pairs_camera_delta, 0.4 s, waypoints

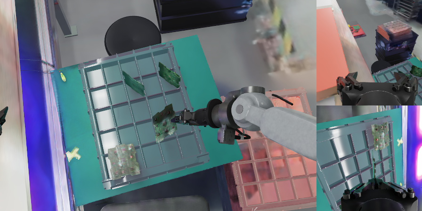R 46 47 1066, -59 11 80, -81 -14 -57, 4. L -366 0 730, 14 -54 83, 98 17 -6, 89. Camera 1216, 0 -35 -94

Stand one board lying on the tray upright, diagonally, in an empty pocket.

R: position x=+15 y=+1 z=+35 rotation rx=+15.1 ry=+6.9 rz=-19.4 grip=-4
